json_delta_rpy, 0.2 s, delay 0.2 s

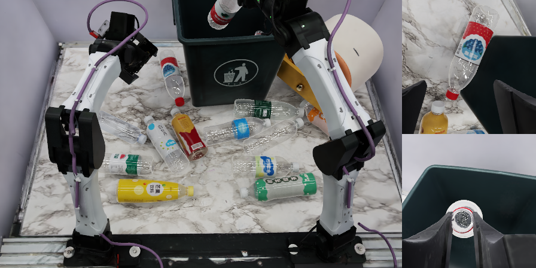R 539 -72 441, 93 35 -9, 34 -94 -8, 25. L 524 207 174, 65 -1 -76, 57 -66 49, 84. Camera -168 36 974, 48 0 -87, -1 -100 0

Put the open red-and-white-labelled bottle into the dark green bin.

{"right": {"position": {"x": 19.5, "y": -7.6, "z": -36.8}, "rotation": {"roll": 0.4, "pitch": 4.2, "yaw": 0.8}, "grip": 0.11}, "left": {"position": {"x": 12.5, "y": -12.0, "z": -17.0}, "rotation": {"roll": 3.3, "pitch": -0.5, "yaw": -3.2}, "grip": 0.78}}
